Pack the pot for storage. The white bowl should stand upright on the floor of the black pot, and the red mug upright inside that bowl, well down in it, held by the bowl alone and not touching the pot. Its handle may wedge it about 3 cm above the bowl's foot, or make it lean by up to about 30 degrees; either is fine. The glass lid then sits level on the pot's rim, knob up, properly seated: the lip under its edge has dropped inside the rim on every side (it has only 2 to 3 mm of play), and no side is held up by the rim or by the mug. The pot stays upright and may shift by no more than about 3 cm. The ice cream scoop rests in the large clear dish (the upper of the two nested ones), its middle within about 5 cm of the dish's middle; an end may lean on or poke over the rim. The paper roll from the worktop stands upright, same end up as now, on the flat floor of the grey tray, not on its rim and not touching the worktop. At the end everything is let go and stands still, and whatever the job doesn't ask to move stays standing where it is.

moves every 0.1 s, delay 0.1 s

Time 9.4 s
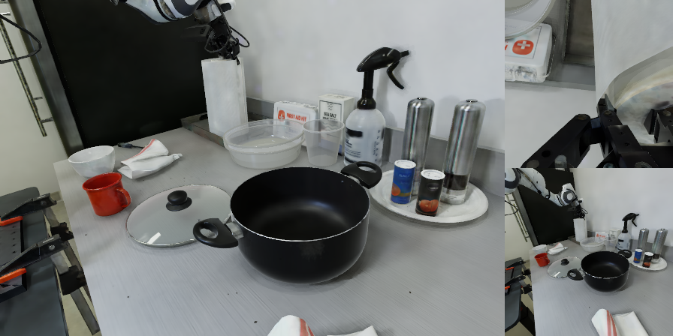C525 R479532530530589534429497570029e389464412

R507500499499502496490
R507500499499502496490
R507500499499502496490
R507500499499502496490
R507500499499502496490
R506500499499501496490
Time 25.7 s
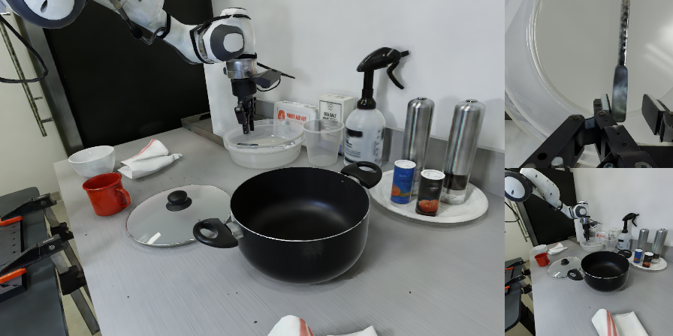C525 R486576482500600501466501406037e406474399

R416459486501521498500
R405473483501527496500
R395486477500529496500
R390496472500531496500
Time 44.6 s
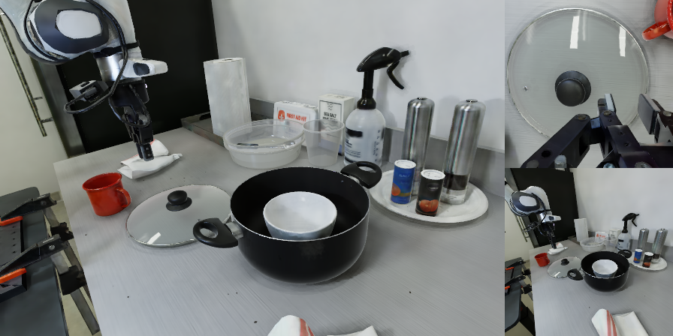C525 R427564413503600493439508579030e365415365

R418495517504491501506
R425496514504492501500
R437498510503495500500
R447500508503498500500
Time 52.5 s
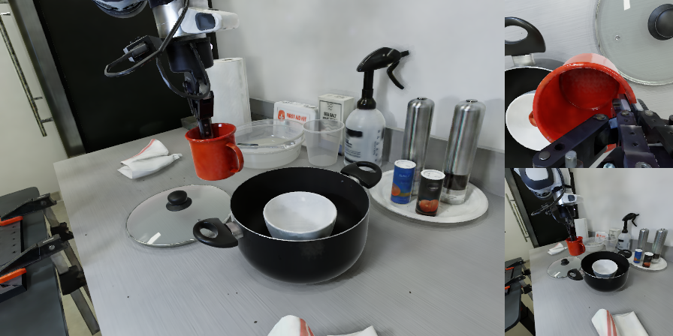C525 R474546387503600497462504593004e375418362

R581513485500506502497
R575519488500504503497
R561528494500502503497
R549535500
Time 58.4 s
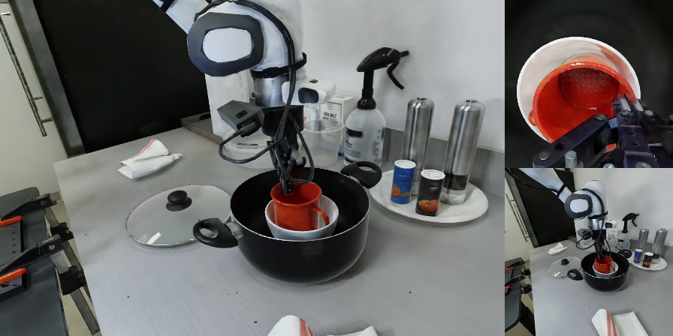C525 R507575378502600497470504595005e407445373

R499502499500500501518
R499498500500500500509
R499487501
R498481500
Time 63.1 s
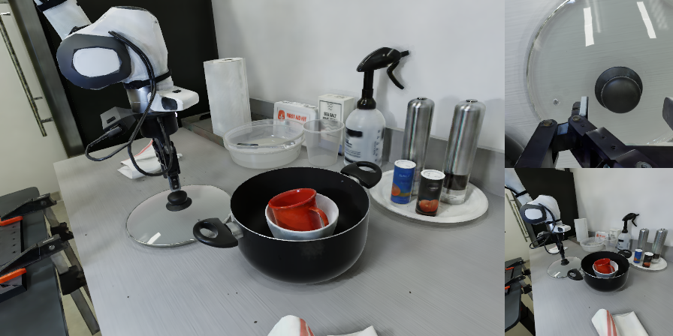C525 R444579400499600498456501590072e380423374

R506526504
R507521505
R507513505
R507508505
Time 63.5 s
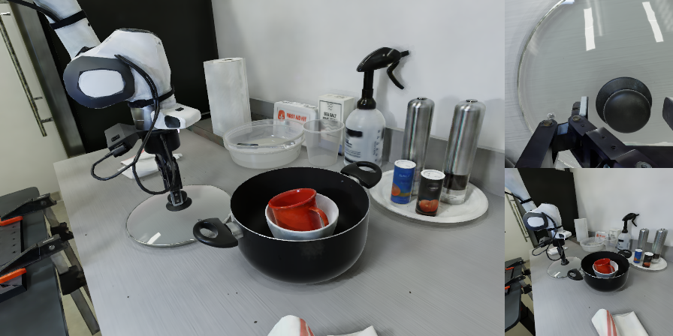C525 R444586400499600498456502590072e385427378

R506504505503501499500
R505502505503501499500
R505502505
R504502504
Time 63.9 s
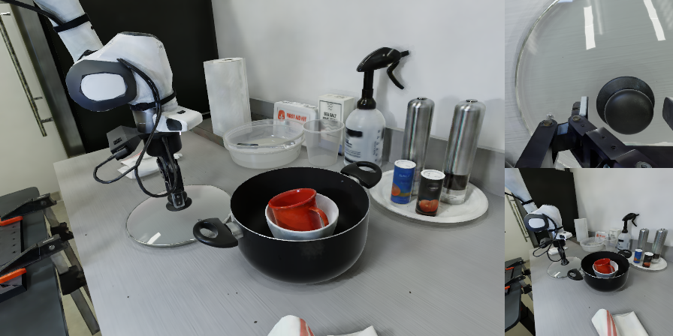C525 R445587400499600498456501590072e387428378

R504502503
R503502502
R501502501
hold
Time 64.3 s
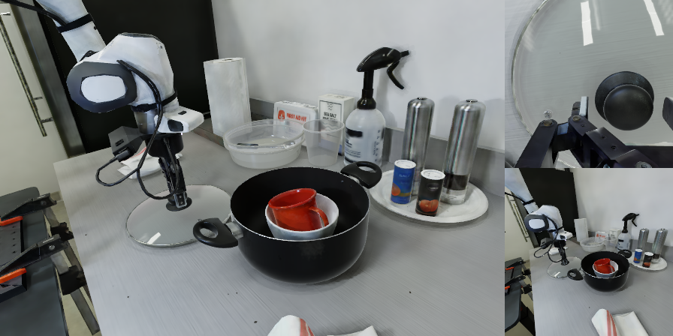C525 R446588401500600500456500590072e387429378

hold
hold
hold
hold
R500499500500500500460
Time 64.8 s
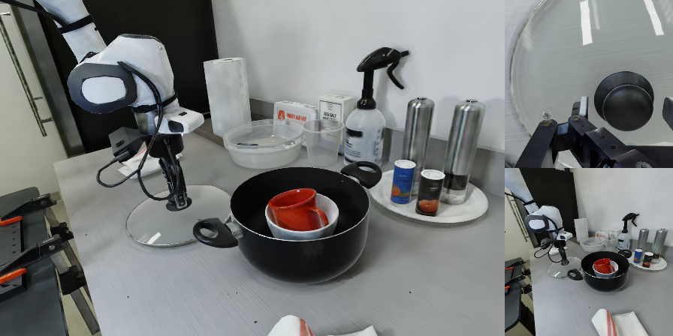C525 R446588401500600500456500590072e388429378

R500499500500500500460
R500499500500500500460
R500499500500500500460
R500499500500500500460
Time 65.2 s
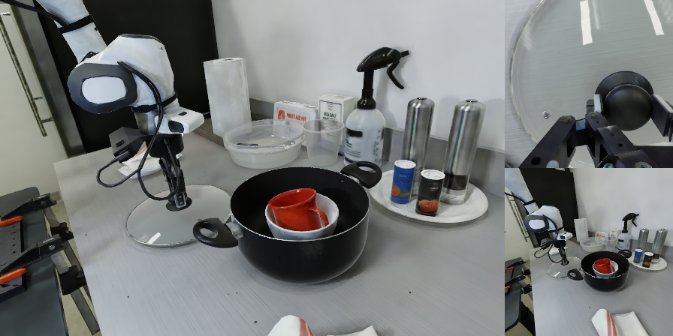C525 R446588401500600500456500590047e388429378

R500499500500500500460
R500492500500500500460
R500486500500500500460
R500473500
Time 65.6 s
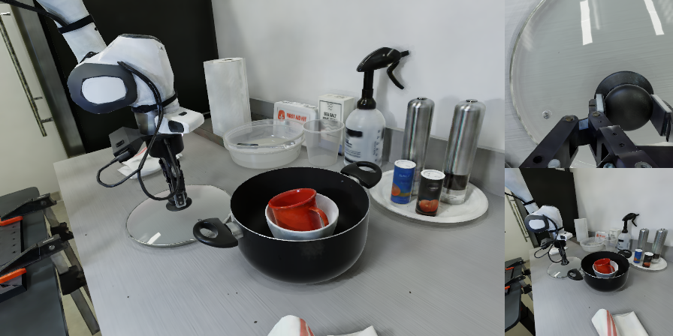C525 R446588401500600500456500590045e387429378

R500461500
R500440499
R500423499
R507410493
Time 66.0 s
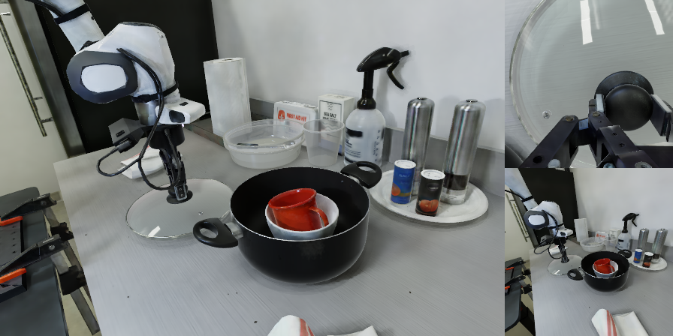C525 R448581401500600500456500590045e383425375

R512405488
R525413479500502500490
R538425472499504499490
R555446465499505499490
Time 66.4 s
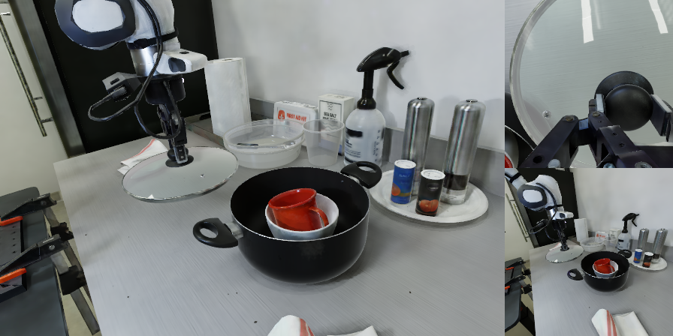C525 R453558399499600502456498590045e373417365

R567463459498506500490
R576481456497506500490
R582493457497507501490
R584503460498507501490
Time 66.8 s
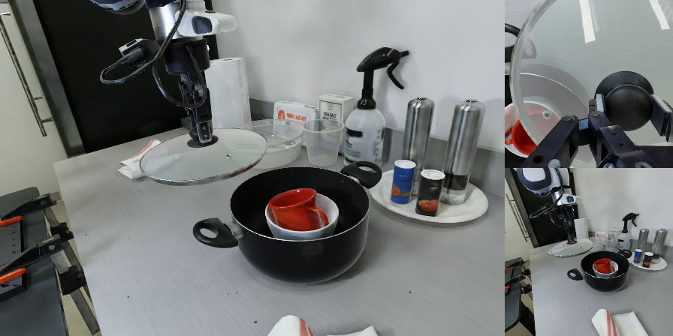C525 R471546387501600502462499593045e374417361

R586508462498507502490
R581511466498506502490
R576512469498505501490
R564514476498503501490
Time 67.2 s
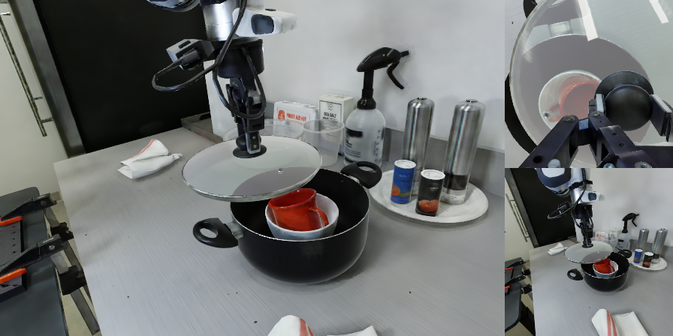C525 R494549374501600501469499595045e389426365

R553515482
R537514490
R525512496
R515505500
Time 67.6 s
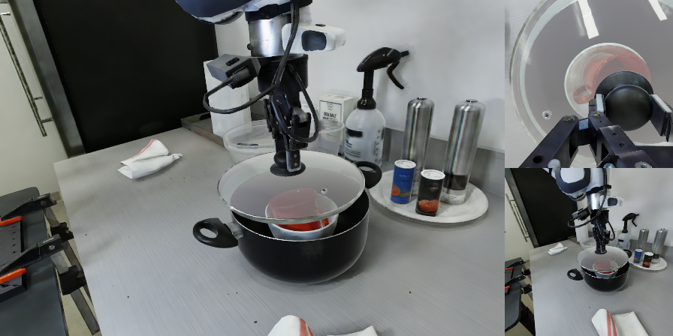C525 R507556368501600500471501596045e400435367

R508499502
R505493502
R504491501
R503490500
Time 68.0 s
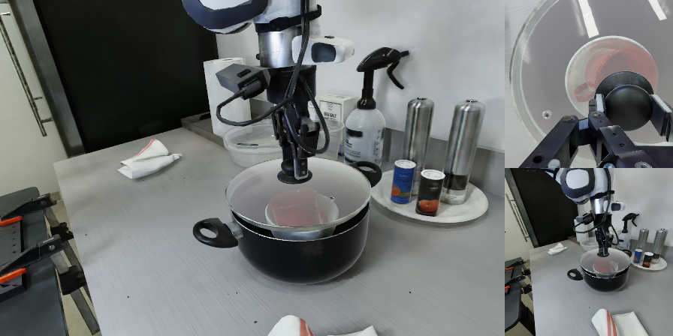C525 R509558368501600499471501596045e403438368

R503491500
R502492499
R501495499
R500497499
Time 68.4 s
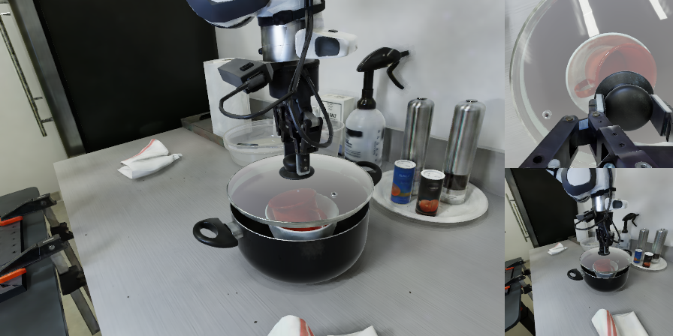C525 R510557368500600500471500596045e403438368

R499499500
hold
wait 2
R498500500499500502490
R497500500499500504490
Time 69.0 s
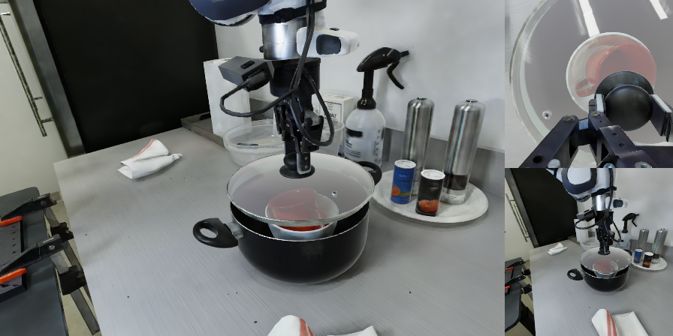C525 R510556368500600500471500596045e403439368

R497502500498500506490
R500504499497500507490
R503507498496500507490
R506510496496500507490
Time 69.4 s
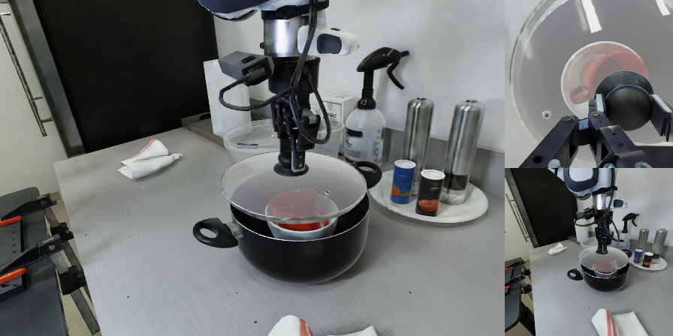C525 R508556369493600500470498596045e404439368

R507512495496500505490
R507513495496501503490
R506511495496501501490
R505508496497501501490
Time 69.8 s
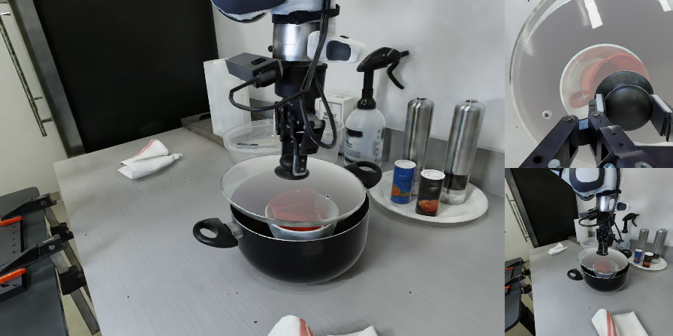C525 R509558369489599499470497595045e406443368

R504505497497501500490
R503503497
R503503496
R502503496
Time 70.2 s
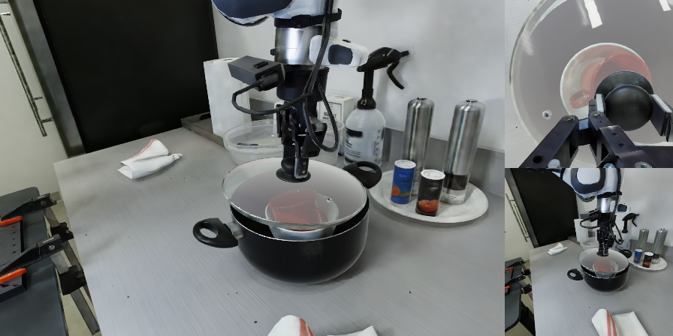C525 R509559369488599499470498595045e407444368

R502503497
R502503498
R502502499
hold
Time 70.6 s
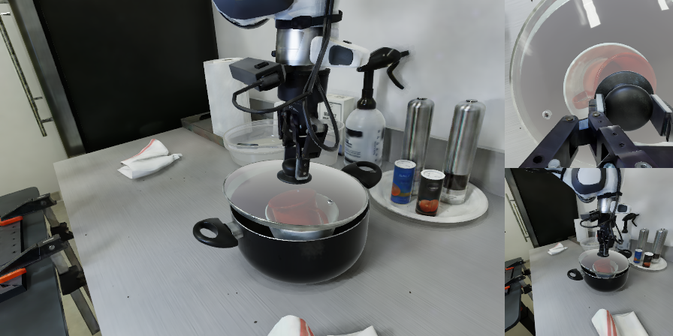C525 R509559368488599497471500596045e407444369

hold
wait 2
R501500501
R503500501
R504501502
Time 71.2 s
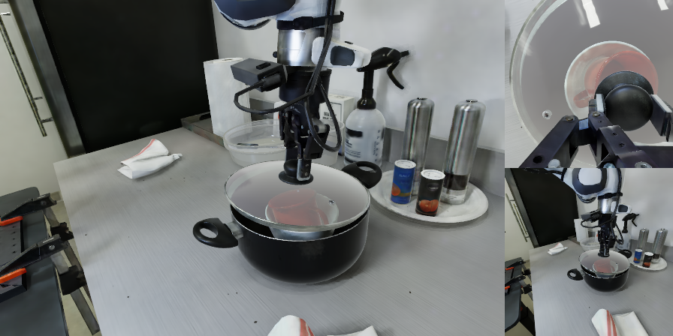C525 R510559368489599497471500596045e408445369

R505503502
R504505502501500498490
R503507501501500497490
R502509501502500495490
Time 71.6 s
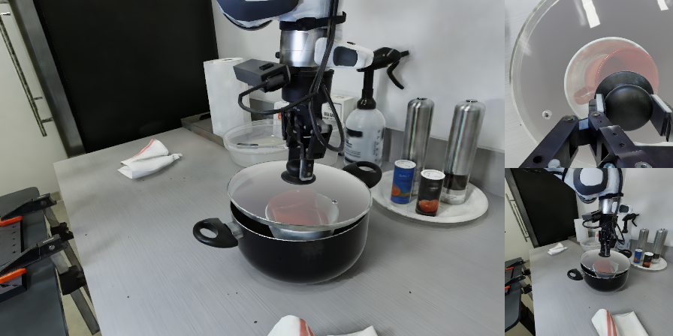C525 R511560369489599497471500596045e408446369

R501510500502500493490
R499510501503500492490
R498508501503500492490
R497506501504500492490
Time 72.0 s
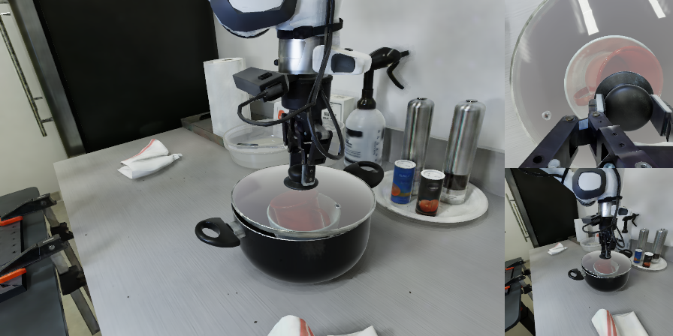C525 R512562368493600497471501596045e408445369

R496505501504500493490
R496503501504499494490
R497503501503499495490
R497502501503499496490
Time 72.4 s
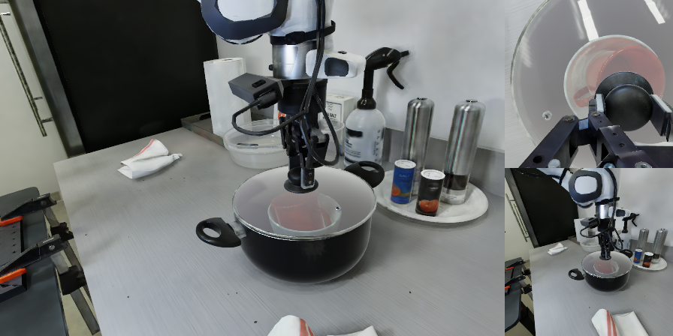C525 R512563368497600497471501596045e407444368

R497502501503499497490
R497502501503499497490
R497502501503499497490
R496502501502500497490
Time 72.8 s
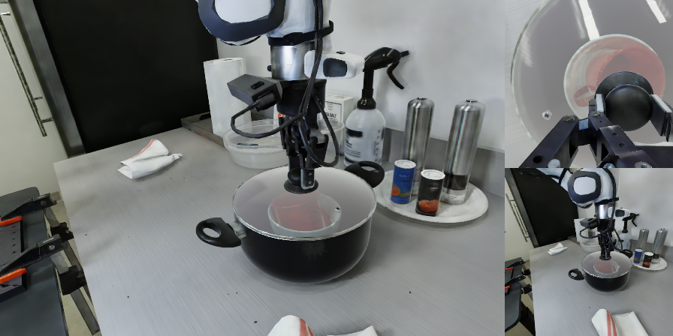C525 R512564368498600498471501596045e407443368

R496501501
R496501502
R496501502
R496501502
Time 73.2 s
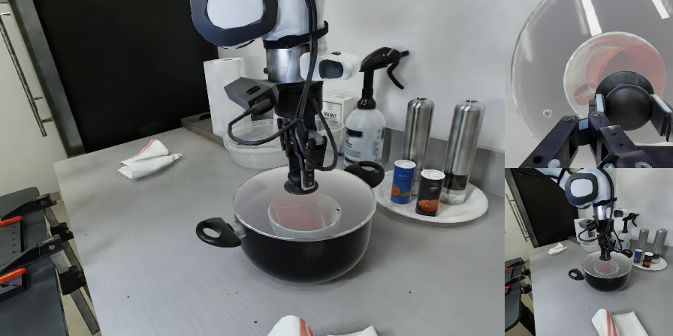C525 R512564368501600500471501596045e406442368

R496501502
R497501501
R497501501
R498501501
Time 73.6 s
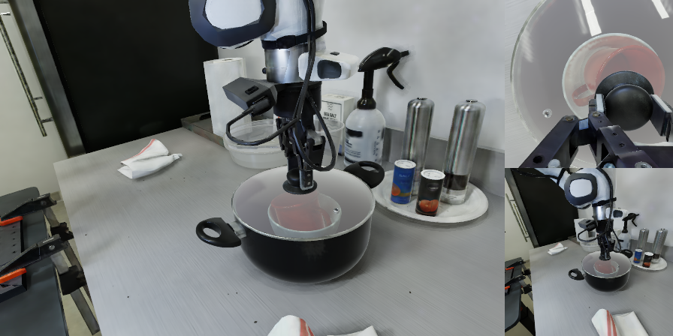C525 R512564368501600500471501596045e406442368

R498501500
hold
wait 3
R499500500500500501525
R499500500500500501525
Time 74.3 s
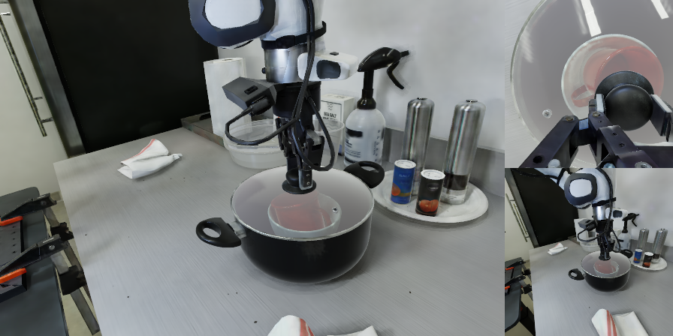C525 R511564369501600500471500596045e406442368

R500500500500500501525
R503499499500500500517
R504493499500500499508
R505487499
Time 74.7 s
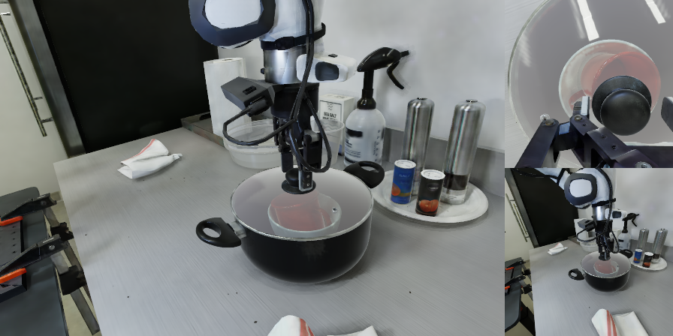C525 R510564369499600500471500596070e406442368

R504479498
R504472498
R503464498
R503458498
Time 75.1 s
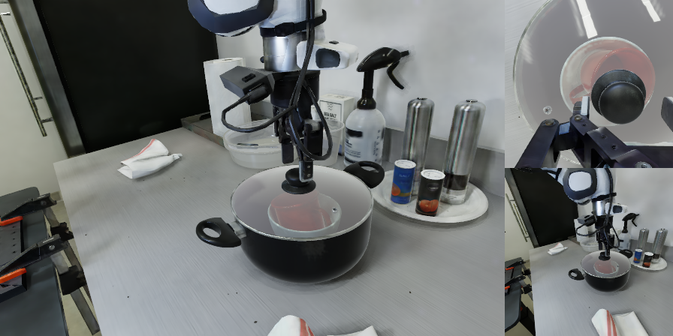C525 R510559369499600501471498596070e404439368

R503458497
R503461496
R503471494497499499500
R503479494496499499500
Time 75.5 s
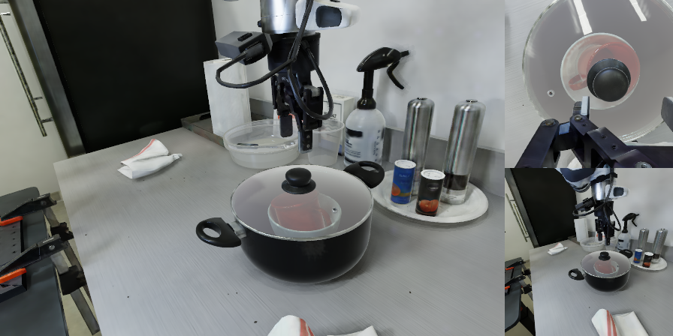C525 R510547370499600504471496596070e400435366

R503489493496500500500
R503496493496500500500
R504499493495500500500
R505500493495500499500
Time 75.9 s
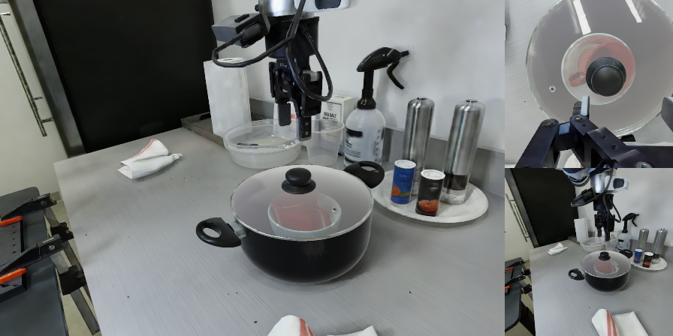C525 R510543370499600504471496596070e398433365

R505500493495500499500
R505500494496500499500
R505500495497500499500
R505500497
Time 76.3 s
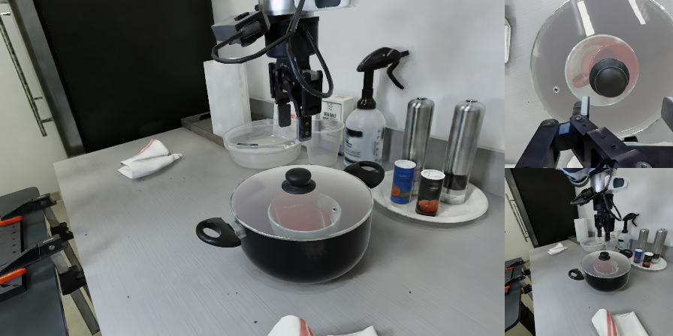C525 R510543369499600502470498595070e398433365

R504501498
R504502499
R503502500
R503502500
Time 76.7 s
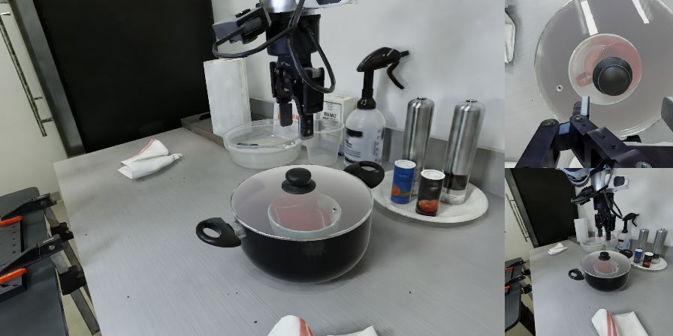C525 R510542369500600500470500596070e399433366

R502502500
R502501500
R501501500
hold
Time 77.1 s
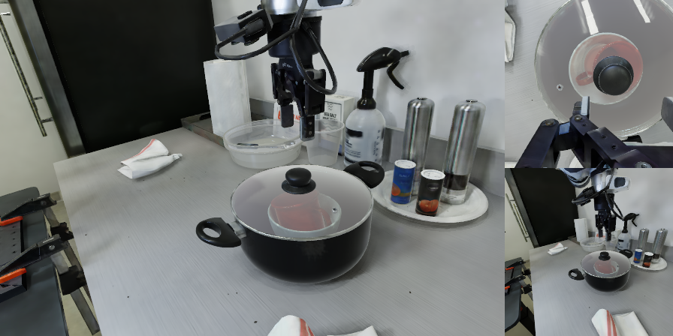C525 R511543369500600500470500595070e399434366

hold
hold
hold
hold
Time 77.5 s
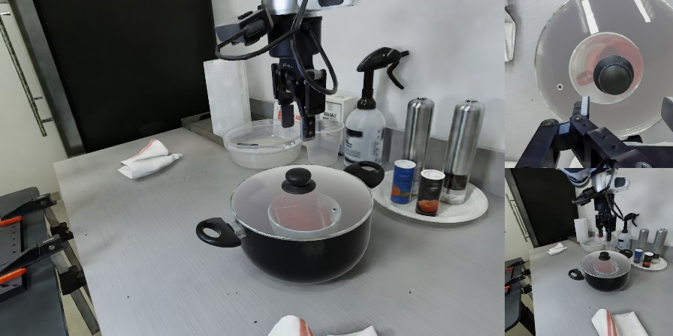C525 R511543369500600500470500595070e399434366

hold
hold
hold
hold
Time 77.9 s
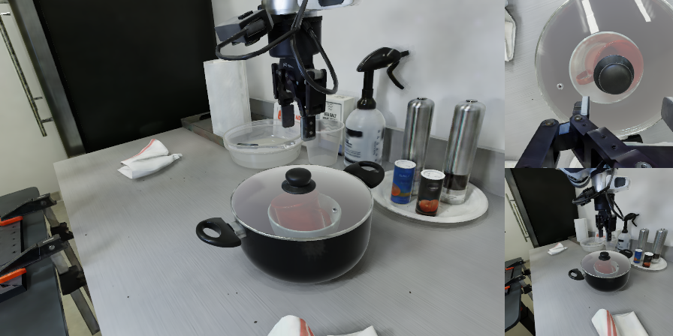C525 R511543369500600500470500595070e399434366

hold
hold
hold
hold
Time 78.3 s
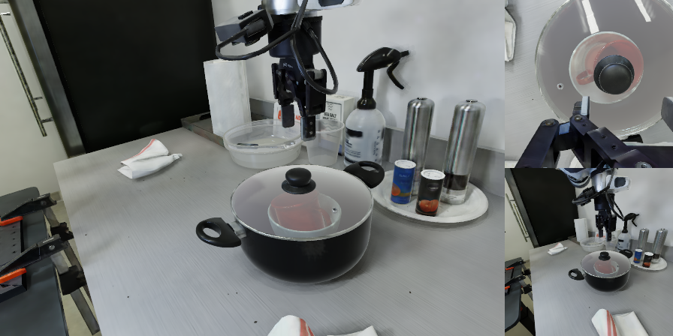C525 R511543369500600500470500595070e399434366

done
